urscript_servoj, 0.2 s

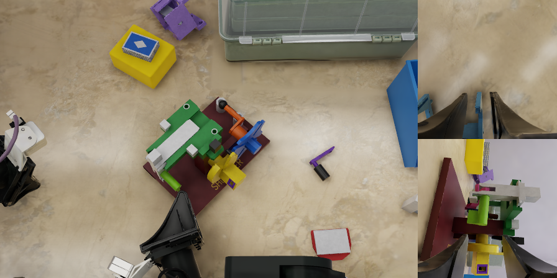R joints 84 134 46 89 67 -95, 193 63 74, 94 34 -3, 1 7 100, 45. L joints 28 82 38 -31 38 69, 253 355 38, 44 -45 -77, -72 -70 -1, 32. Camera 1 1 849, 38 1 -93, 0 -100 -1
servoj([1.4725, 2.3456, 0.7998, 1.5563, 1.1620, -1.6562]) # right
rq_move(128) # right
servoj([0.4972, 1.4346, 0.6685, -0.5444, 0.6603, 1.2025]) # left
rq_move(165) # left

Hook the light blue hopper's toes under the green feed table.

rq_move(126) # right
rq_move(255) # left
